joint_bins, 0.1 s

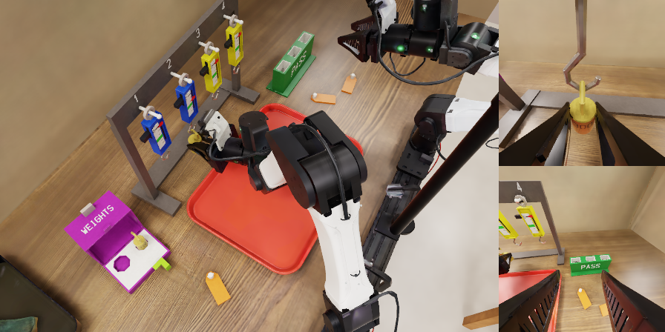R joints -6 30 28 -19 1 0, 263 -278 245, 93 -11 -35, -12 -99 1, 57. L joints -34 125 53 53 -39 -12, 473 56 79, 96 10 -26, 11 -99 1, 32. Camera 110 415 794, 26 -44 -86, -86 -51 0

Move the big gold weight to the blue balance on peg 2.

128 128 128 128 128 128 157 128 127 128 127 129 128 79
